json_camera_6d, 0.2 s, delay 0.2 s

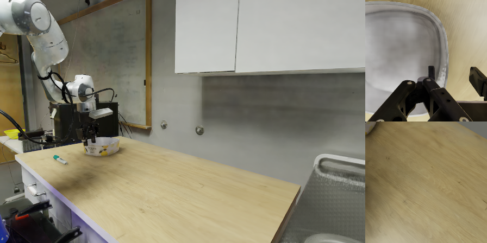R -491 112 1067, -1 98 22, -31 20 -93, 48. Camera 361, 3 -99 -15
{"arm": {"position": [-0.491, 0.112, 1.067], "rotation": [0.950, 0.075, -0.303, -0.312, 0.204, -0.928], "gripper": 0.048}}

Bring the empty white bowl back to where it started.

{"arm": {"position": [-0.487, 0.136, 1.080], "rotation": [0.956, 0.068, -0.287, -0.295, 0.224, -0.929], "gripper": 0.048}}
